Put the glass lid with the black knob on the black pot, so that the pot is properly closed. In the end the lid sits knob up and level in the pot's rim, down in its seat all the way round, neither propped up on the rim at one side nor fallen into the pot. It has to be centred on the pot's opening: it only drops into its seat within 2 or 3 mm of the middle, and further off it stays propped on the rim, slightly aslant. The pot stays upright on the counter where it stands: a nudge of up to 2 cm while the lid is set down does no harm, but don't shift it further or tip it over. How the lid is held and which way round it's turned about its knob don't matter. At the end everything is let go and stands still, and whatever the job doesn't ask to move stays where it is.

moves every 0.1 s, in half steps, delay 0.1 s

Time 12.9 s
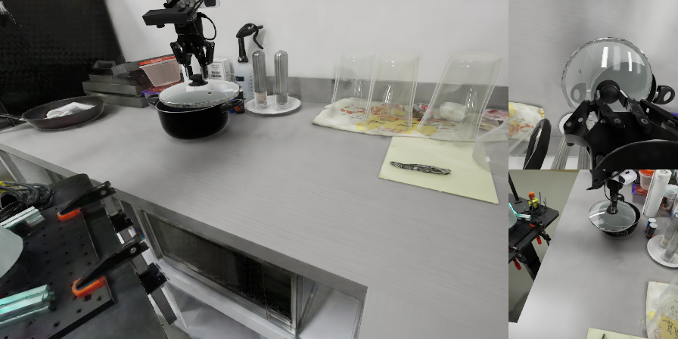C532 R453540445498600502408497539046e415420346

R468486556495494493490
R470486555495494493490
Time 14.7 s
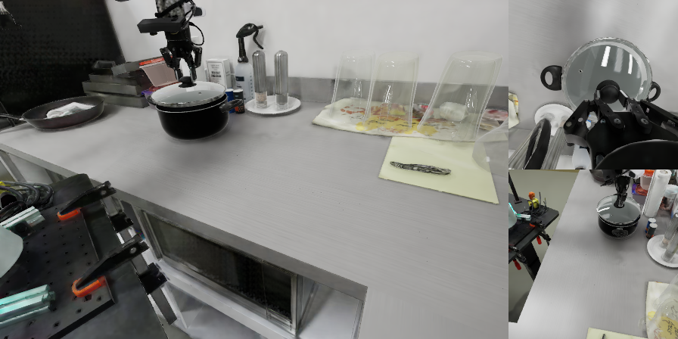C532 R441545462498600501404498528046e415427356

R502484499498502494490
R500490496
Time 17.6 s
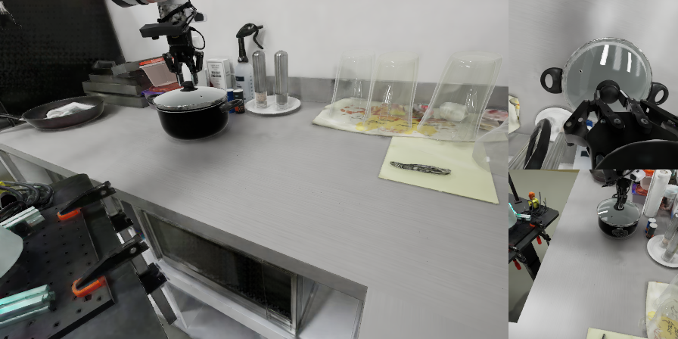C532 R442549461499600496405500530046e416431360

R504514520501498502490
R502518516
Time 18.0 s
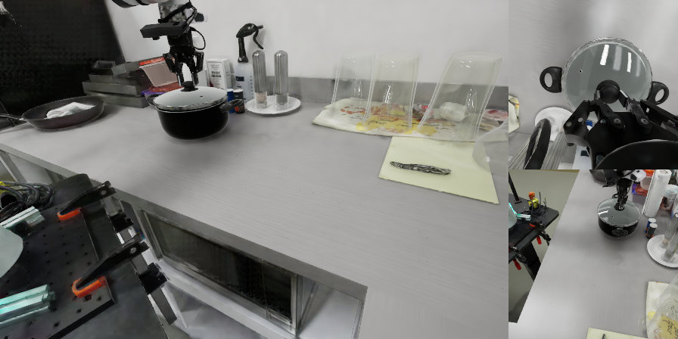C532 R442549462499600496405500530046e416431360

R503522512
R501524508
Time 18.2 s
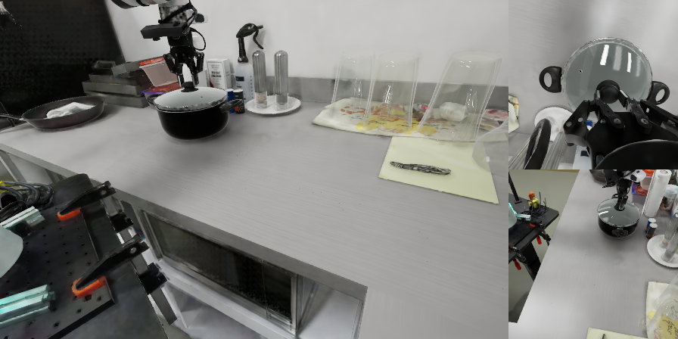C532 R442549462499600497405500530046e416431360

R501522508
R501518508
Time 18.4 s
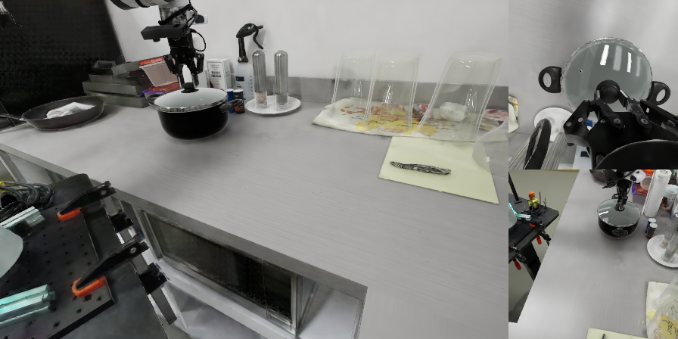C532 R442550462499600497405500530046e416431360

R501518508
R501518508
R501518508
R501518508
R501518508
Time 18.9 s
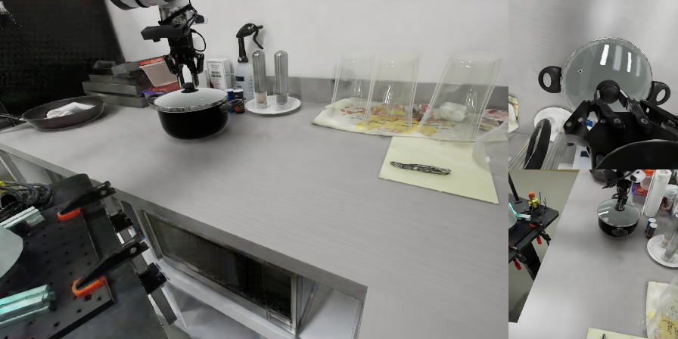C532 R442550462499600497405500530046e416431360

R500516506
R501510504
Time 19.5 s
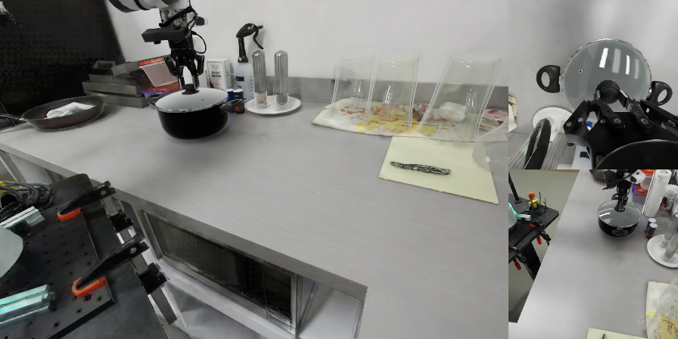C532 R442551463499600497404500529046e416432361

R501508504
R501508504
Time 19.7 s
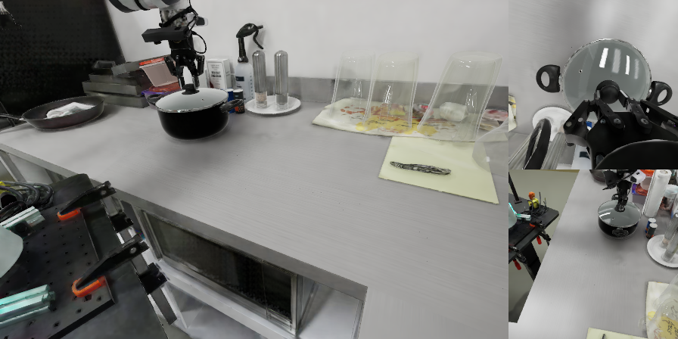C532 R442551463499600498404500529046e416432361

R501508504
R501506502500502500534
R501506502500502500534
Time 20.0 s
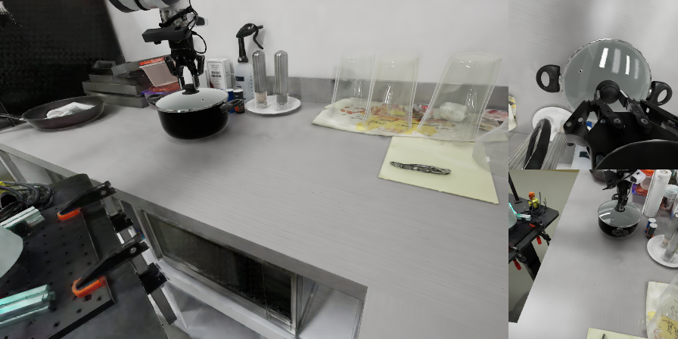C532 R442551463499600498404500529046e416432361

R501502502500502500534
R500498500500502500527
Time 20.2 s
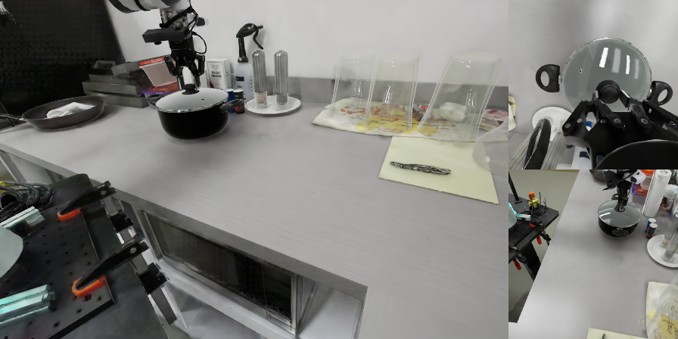C532 R442552463499600498404499529057e416432361

R500472500500500500518
R499448498500500500509
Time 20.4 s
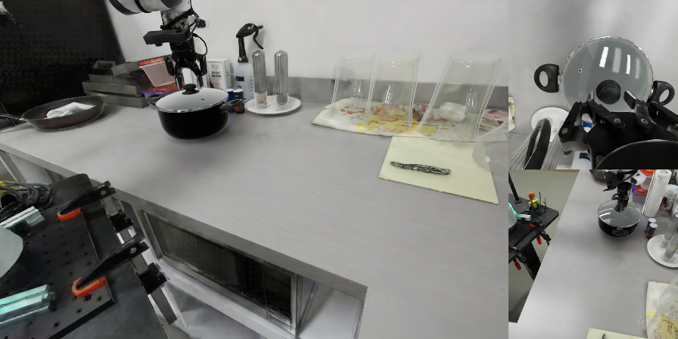C532 R442553464499600498404499529075e417433361

R499412496
R493382488
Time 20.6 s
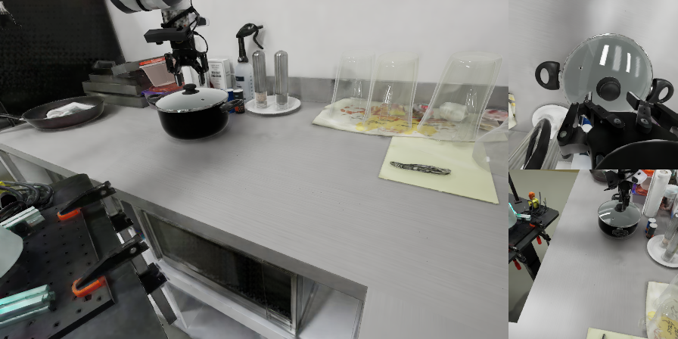C532 R443551465499600499404499529080e417433361

R489360483
R485348478
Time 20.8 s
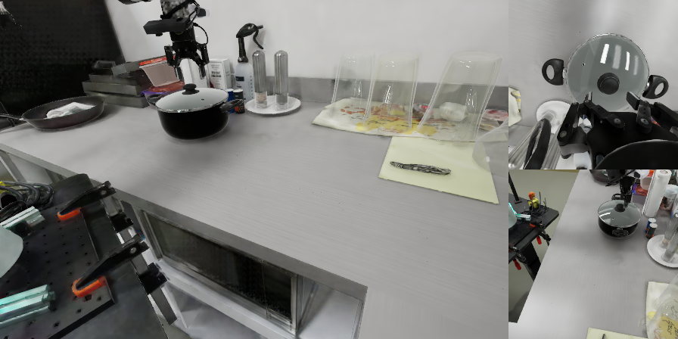C532 R444544466500600499404500528080e416431360

R482368477
R483390474495502504500
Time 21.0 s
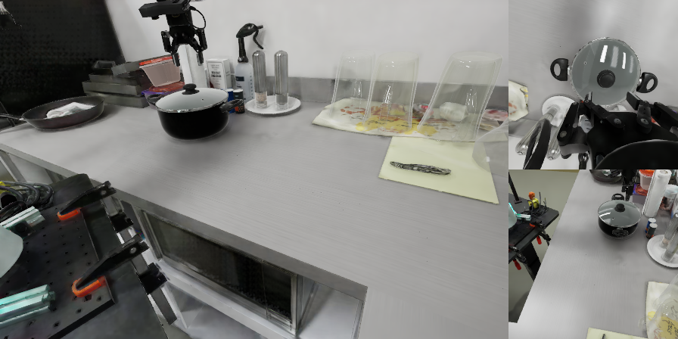C532 R444533466500600500404501528080e414428357

R483430474495502504500
R484462476495502504500
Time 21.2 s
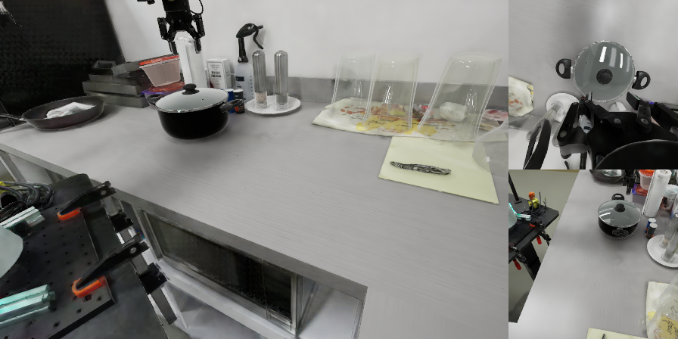C532 R444526466501600500404501528080e413425355

R482480477496502506500
R483486479496502506500
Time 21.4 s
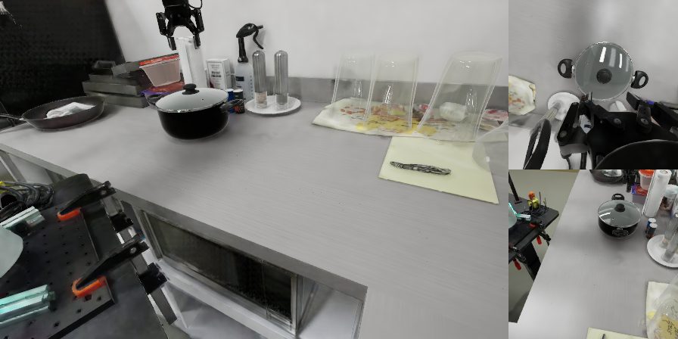C532 R444524466501600500404501529080e413425354

R483486479496502506500
R485486478495502504500
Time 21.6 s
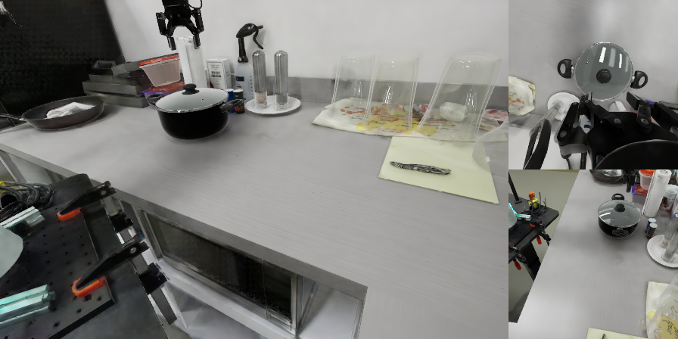C532 R444524466500600499404500529080e413425354

R488486481
R492486486
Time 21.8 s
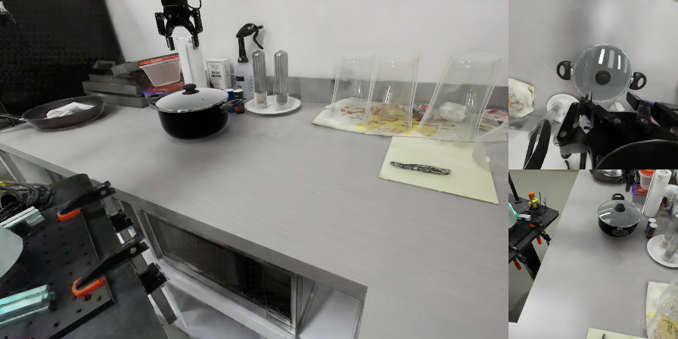C532 R443524465499600498404500529080e413425354

R496490489
R496496491
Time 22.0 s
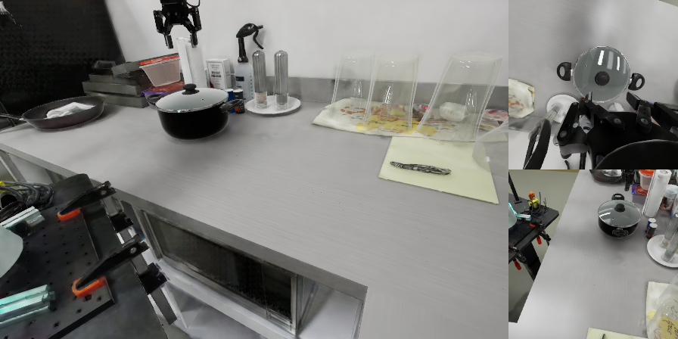C532 R442522464499600498404499529080e412424354

R498502494
R499504496
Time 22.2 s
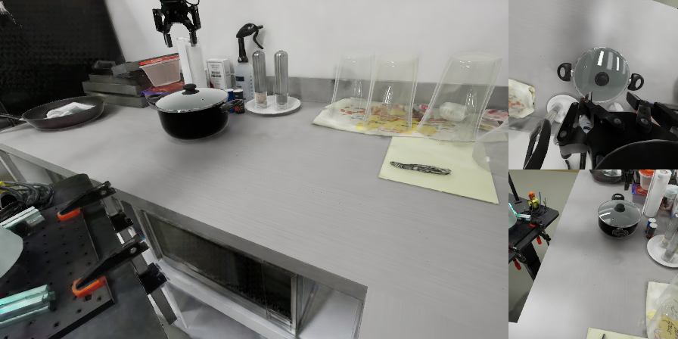C532 R442522463499600498404499529080e412424353

R500504500
hold
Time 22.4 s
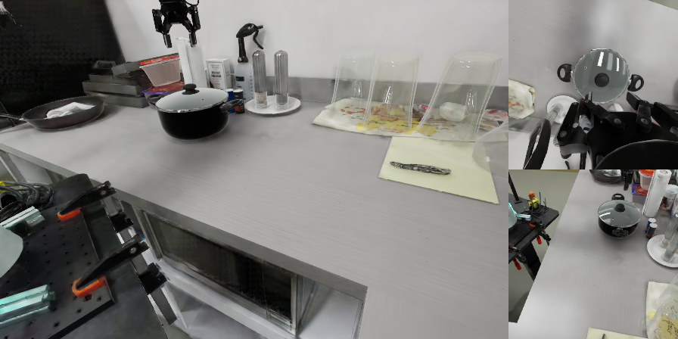C532 R442522463498600497404499529080e412423353

hold
R501500504
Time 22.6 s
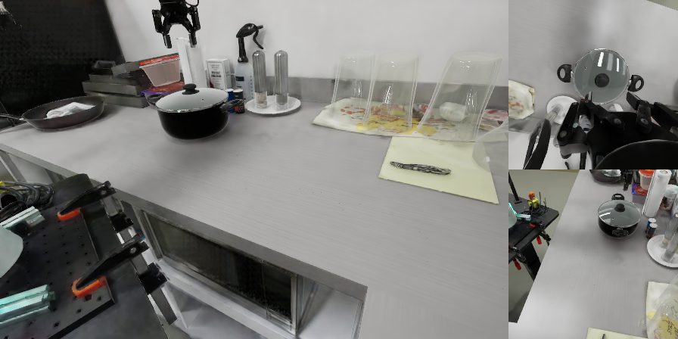C532 R442522463498600497404499529080e412423353

R501500504
R501500504
R501500504
R501500504
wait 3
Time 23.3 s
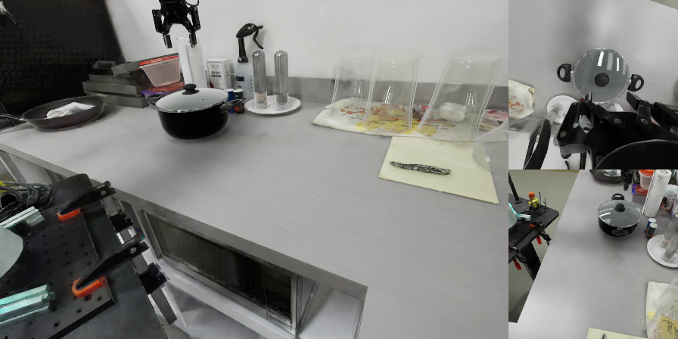C532 R442522463499600498404499529080e412423353

hold
hold
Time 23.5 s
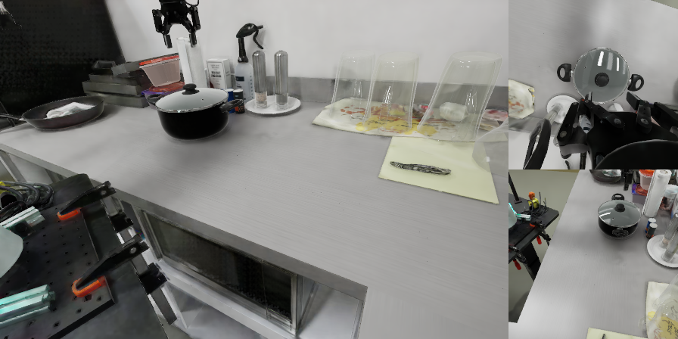C532 R442522463499600498404499529080e412423353

hold
hold
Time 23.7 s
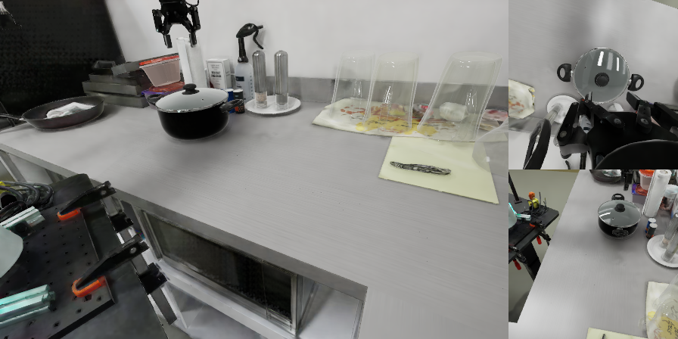C532 R442522463499600498404499529080e412423353

hold
hold
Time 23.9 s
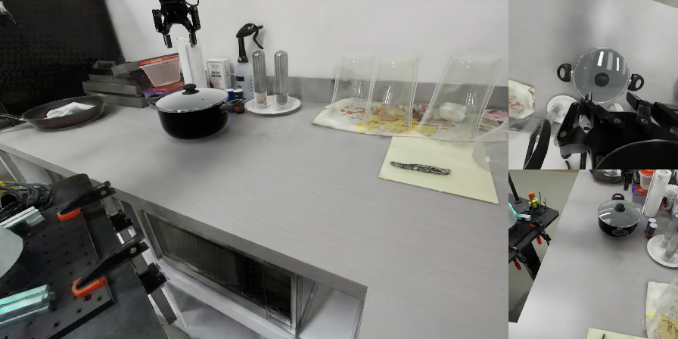C532 R442522463499600498404499530080e412423353

hold
hold
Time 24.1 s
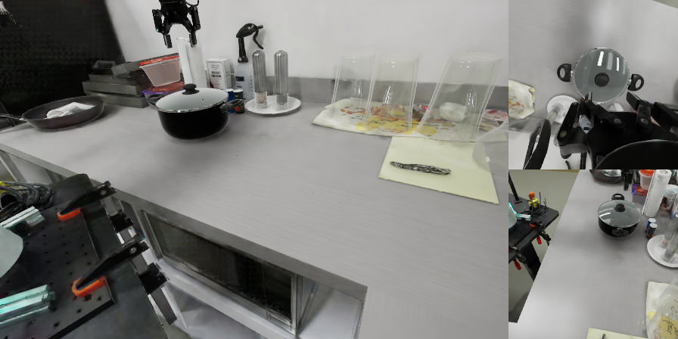C532 R442522463499600498404499530080e412423353

hold
hold
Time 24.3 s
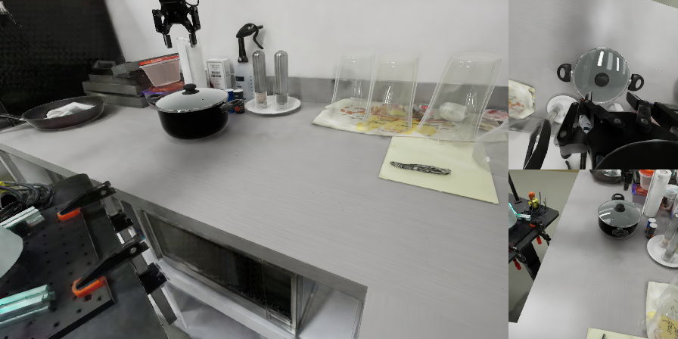C532 R442522463499600498404499530080e412423353

done
